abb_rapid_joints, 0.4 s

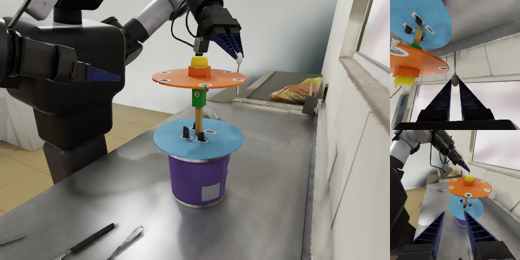R joints 22 -92 -41 -121 18 -55 22, 313 -157 339, 24 93 -26, 97 -25 0, 50. L joints 38 136 75 -112 -78 -48 52, 483 113 357, 63 -32 -71, 44 90 -1, 20. Camera 666 -477 424, -42 81 -41, 89 46 0
T_ROB_R: MoveAbsJ [21.6,-92.4,-41.3,-120.9,18.4,-55.1,22.3], vmax, fine, tool0;
T_ROB_R: g_MoveTo 49.9;
T_ROB_L: MoveAbsJ [37.6,136.2,74.6,-111.8,-78.0,-48.0,52.1], vmax, fine, tool0;
T_ROB_L: g_MoveTo 20.4;

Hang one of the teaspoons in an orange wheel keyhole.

T_ROB_R: g_MoveTo 50.5;
T_ROB_L: MoveAbsJ [37.2,137.1,74.4,-113.2,-79.3,-47.6,49.4], vmax, fine, tool0;
T_ROB_L: g_MoveTo 0.0;
